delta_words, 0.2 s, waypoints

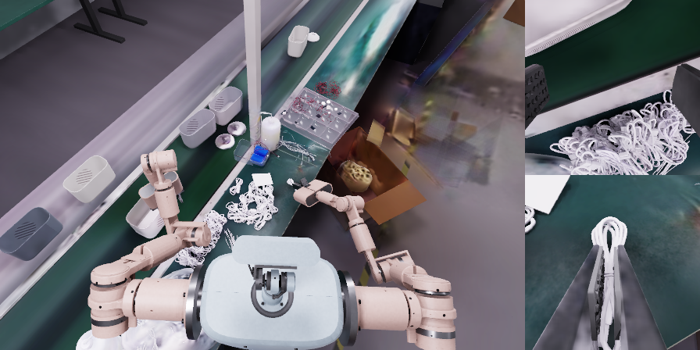R 177 1231 761, -45 62 64, 82 1 57, 5. L -370 1123 590, 0 100 4, 77 -3 64, 82. Camera 1270, 1 83 55, 100 -1 0

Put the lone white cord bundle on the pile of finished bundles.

R left 7 up 27 near 7 tipaway 1 close 2 L right 0
